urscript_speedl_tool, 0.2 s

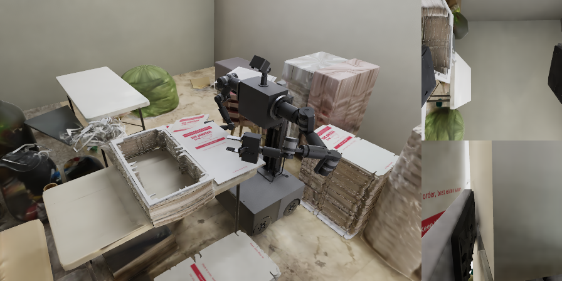R -117 1331 2086, -98 18 2, -18 -98 4, 20. L 97 827 1185, -93 -1 35, 1 -100 1, 64. Camera 1198, 0 56 83, 100 0 0

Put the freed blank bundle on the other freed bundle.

speedl(in_tool([0.036, -0.061, -0.009, 0.01, 0.04, -0.03]), a=5) # right
rq_move(255) # right
speedl(in_tool([0.000, 0.000, 0.000, 0.00, 0.00, 0.00]), a=5) # left
rq_move(67) # left
